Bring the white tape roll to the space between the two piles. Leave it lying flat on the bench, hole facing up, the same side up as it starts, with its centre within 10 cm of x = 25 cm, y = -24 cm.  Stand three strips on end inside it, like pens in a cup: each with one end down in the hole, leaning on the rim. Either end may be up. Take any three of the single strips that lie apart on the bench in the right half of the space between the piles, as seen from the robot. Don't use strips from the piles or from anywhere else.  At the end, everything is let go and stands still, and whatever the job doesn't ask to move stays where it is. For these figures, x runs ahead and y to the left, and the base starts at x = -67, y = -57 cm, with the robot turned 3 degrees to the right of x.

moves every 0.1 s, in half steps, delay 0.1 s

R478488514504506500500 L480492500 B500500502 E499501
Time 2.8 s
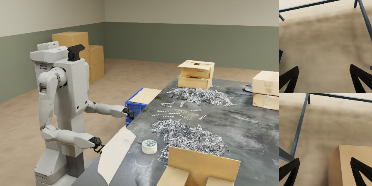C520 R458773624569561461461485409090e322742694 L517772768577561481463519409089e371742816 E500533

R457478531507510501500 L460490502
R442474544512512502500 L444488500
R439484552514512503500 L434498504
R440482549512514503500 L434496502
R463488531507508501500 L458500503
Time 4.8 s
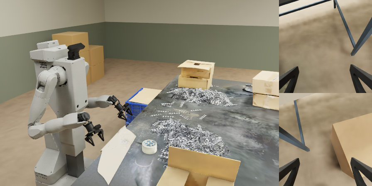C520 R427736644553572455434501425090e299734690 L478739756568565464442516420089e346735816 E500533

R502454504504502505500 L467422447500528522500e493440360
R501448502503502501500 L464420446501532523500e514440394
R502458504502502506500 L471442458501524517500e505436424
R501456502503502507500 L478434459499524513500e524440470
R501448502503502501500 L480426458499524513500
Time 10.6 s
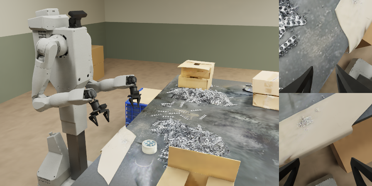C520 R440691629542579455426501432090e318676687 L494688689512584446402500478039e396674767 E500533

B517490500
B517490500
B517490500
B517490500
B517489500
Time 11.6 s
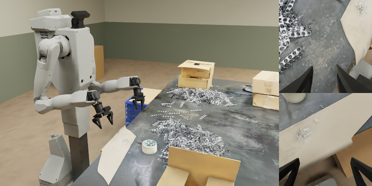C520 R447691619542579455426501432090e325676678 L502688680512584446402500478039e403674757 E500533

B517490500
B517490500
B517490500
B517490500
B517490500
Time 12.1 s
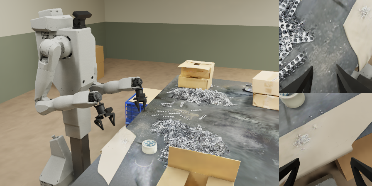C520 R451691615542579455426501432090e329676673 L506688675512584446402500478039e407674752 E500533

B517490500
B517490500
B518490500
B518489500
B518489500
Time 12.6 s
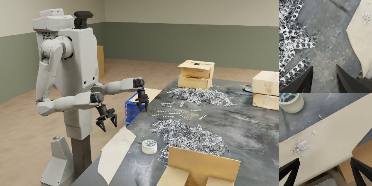C520 R455691609542579455426501432090e333676668 L510688670512584446402500478039e411674747 E500533

B517489500
B517490500
B517490500
B517490500
B517490500
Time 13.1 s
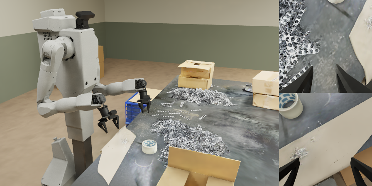C520 R459691604542579455426501432090e337676663 L513688665512584446402500478039e415674742 E500533

B517490500
B517490500
B517490500
B518490500
B518490500
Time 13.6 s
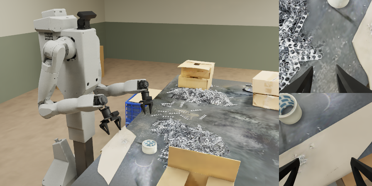C520 R462691599542579455426501432090e341676658 L517688660512584446402500478039e419674737 E500533

B518489500
B517489500
B517489500
B513492500
B509495500
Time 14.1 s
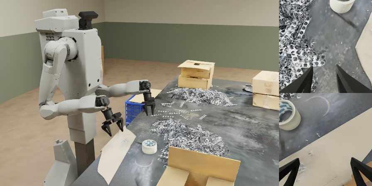C520 R466691594542579455426501432090e344676653 L521688655512584446402500478039e422674733 E500533

B505497500
hold
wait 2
L500496496e500498500
L500490485497502499500e506496498
L502480469494504496500e513496499
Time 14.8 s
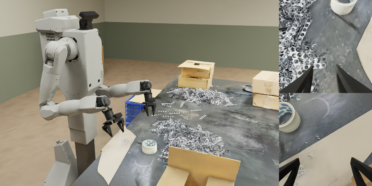C520 R467691594542579455426501432090e345676652 L521688654512584446402500478039e424674731 E500533

L501472452491506495500e522494500
L503462440489508494500e532492498
L507456434488510492500e540490498
L504452427488512492500e547488498
L501450419486512493500e552486500
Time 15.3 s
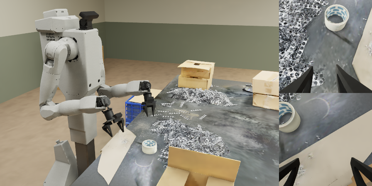C520 R467691594542579455426501432090e345676652 L520681637511577438401503486039e430673731 E500533

L497448416486512493500e556482500
L493450416487512495500e561480500
L491452417487510495500e563478500
L488456420490510496500e565474501
L486462426492510497500e568472502
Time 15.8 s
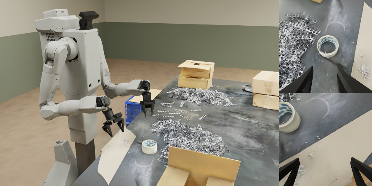C520 R467691594542579455426501432090e345676652 L516671616508569428400506495039e441669730 E500533

L488468431493508499500e571468503
L490476439496506500500e571466503
L491486447498506501500e571464505
L494494455501504502500e570460505
L501502465503500503500e570458507
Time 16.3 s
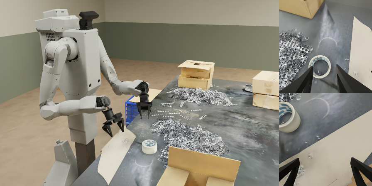C520 R467691594542579455426501432090e345676652 L509667599501565424400505503039e457662731 E500533

L508508477506498504500e568456508
L514516487508496503500e565456510
L524522494510494502500e563454510
L528526504512492504500e559454512
L535528511514490503500e557454511
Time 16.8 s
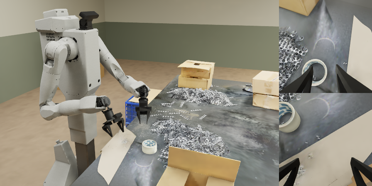C520 R467691594542579455426501432090e345676652 L507673593500569428400500501039e471653733 E500533

L540528518513488501500e553454512
L545528524515488500500e549454514
L547528530515488500500e545456514
L550524531513488501500e540460512
L548520532513488501500e535462511
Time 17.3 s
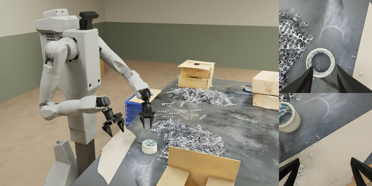C520 R467691594542579455426501432090e345676652 L514683597504578437400498491039e482644735 E500533

L545518531513488499500e531466511
L540514529510490498500e526470511
L532508524508492499500e521476509
L526504520506494500500e516480506
L516500513e510486504
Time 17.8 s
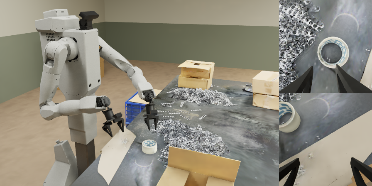C520 R467691594542579455426501432090e345676652 L523689603509583446402499482039e488638738 E500533

L509496507e505492502
L505494502
L503496501
L503496501
L503496501
L503494501
L503494501
hold
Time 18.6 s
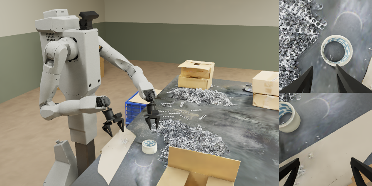C520 R467691594542579455426501432090e345676652 L524689604510584446402500482039e489637738 E500533

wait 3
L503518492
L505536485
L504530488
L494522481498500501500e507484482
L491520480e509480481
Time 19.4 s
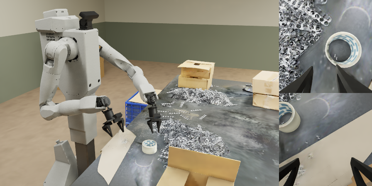C520 R467691594542579455426501432090e345676652 L526695604510584447402499480039e489637736 E500533

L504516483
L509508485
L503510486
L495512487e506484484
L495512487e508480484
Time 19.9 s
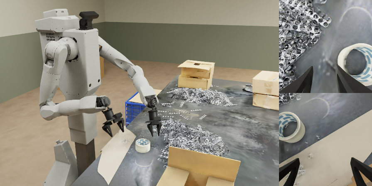C520 R467691594542579455426501432090e345676652 L527700602510584446402499480039e490635733 E500533

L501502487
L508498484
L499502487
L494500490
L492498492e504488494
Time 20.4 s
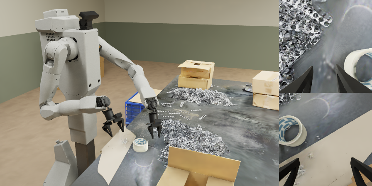C520 R467691594542579455426501432090e345676652 L528703601510584446402499480039e491633731 E500533

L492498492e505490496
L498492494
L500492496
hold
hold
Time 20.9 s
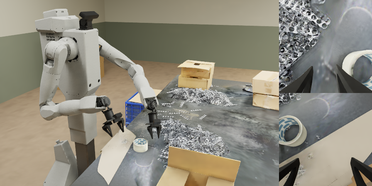C520 R467691594542579455426501432090e345676652 L527703600510584446402499480039e491632731 E500533

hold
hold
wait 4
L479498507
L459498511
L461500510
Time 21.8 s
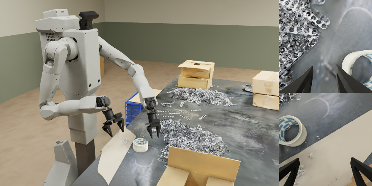C520 R467691594542579455426501432090e345676652 L525701599511583445402501481039e492632731 E500533

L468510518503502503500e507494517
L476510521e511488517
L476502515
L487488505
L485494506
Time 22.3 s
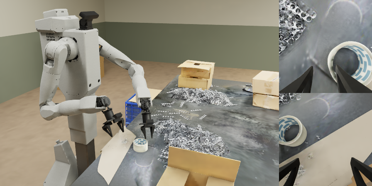C520 R467691594542579455426501432090e345676652 L516703601509584446402499482039e492633735 E500533

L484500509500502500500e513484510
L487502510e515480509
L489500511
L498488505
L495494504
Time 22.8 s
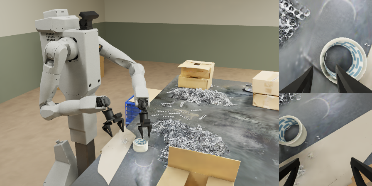C520 R467691594542579455426501432090e345676652 L511703603509584446401500483039e493631736 E500533

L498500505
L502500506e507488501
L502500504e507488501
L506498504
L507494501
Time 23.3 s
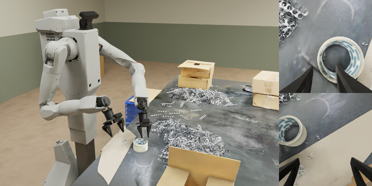C520 R467691594542579455426501432090e345676652 L510703603508584446401499483039e494630737 E500533

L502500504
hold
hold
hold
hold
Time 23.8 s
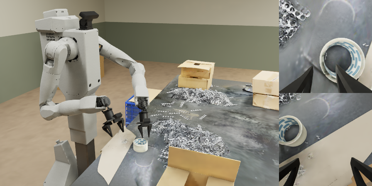C520 R467691594542579455426501432090e345676652 L511703603509584446401499483039e494630737 E500533

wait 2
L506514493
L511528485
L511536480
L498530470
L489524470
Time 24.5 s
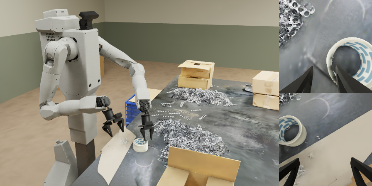C520 R467691594542579455426501432090e345676652 L515708601510584446402500482039e493631733 E500533

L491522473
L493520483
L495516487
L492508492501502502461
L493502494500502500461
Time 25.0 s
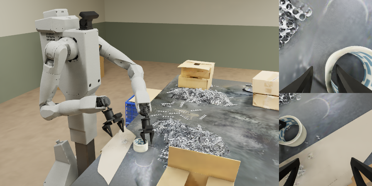C520 R467691594542579455426501432090e345676652 L515712597509584446402500482032e491632728 E500533

L497500497500500500475
L499502498500500500485
L499502498500500500485
L500502500500500500485
L498486501
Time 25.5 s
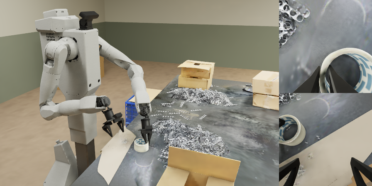C520 R467691594542579455426501432090e345676652 L514712597509584446402499483015e491631728 E500533

L498470501
L495444498
L501424497
L509440496
L513466495
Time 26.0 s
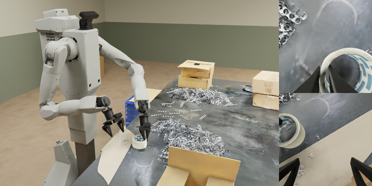C520 R467691594542579455426501432090e345676652 L512703597508584446401499483015e492630730 E500533

L504490498
L500494500
L498494501
L500494500
L500494500
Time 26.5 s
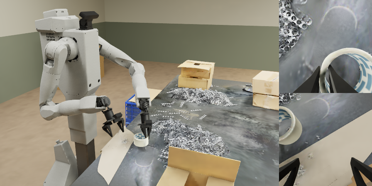C520 R467691594542579455426501432090e345676652 L514702597509584446401500483015e494629731 E500533

L499494498
L499494498
L501494497
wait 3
L512498528500496500490
L523496555500492500490
L527500554502494499490
L533508562502492499490
L529502564502492499490
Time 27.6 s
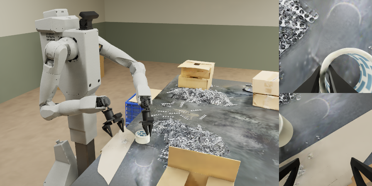C520 R467691594542579455426501432090e345676652 L518701605511584446402500479015e495629738 E500533

L524496568500492500490e514486564
L522500553500494500490e515482546
L528500557502494499490
L534490560499492498490
L534486566499490498490
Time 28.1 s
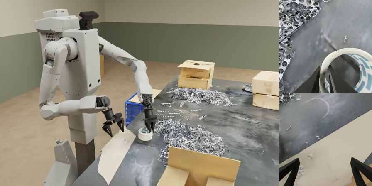C520 R467691594542579455426501432090e345676652 L522702620513584447404498473015e497627752 E500533

L529494553499492498490
L528500556502492499490
L526498561500492500490
L525498570500492500490
L523500555500494500490e503480544
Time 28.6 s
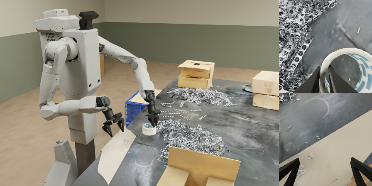C520 R467691594542579455426501432090e345676652 L529700633518583448406499467015e498625764 E500533

L527502560502492499490e503480544
L529498564502492499490
L533486564500492500490
L528492551500492500490
L528498557499492498490
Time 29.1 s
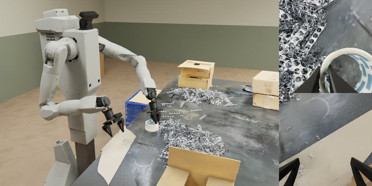C520 R467691594542579455426501432090e345676652 L534701647520584450408499461015e498623774 E500533

L527496560499492498490
L529496568500492500490
L525500555500492500490
L527500558500492500490
L524500562500492500490
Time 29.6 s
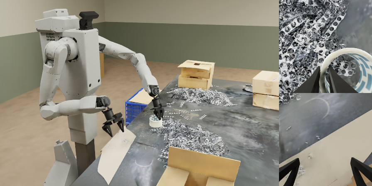C520 R467691594542579455426501432090e345676652 L543700662525584452411500454015e496619786 E500533

L526498567500492500490
L523500555502494499490
L527500558502492499490
L527500560500492500490
L526500567498492501490
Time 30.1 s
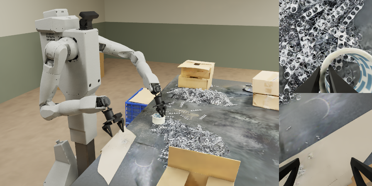C520 R467691594542579455426501432090e345676652 L547700674527584453414500449015e494617794 E500533

L523500555500492500490
L525502559502492499490
L526500563500492500490
L529500568500490500490
L525502559502492499490
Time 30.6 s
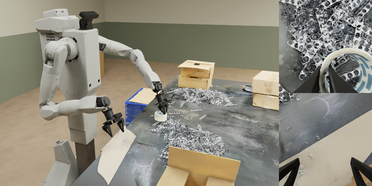C520 R467691594542579455426501432090e345676652 L553700689530584454417498444015e491614803 E500533

L525502559502492499490
L527502560500492500490
L529504568500492500490
L524502557502492499490
L528502562501492497490
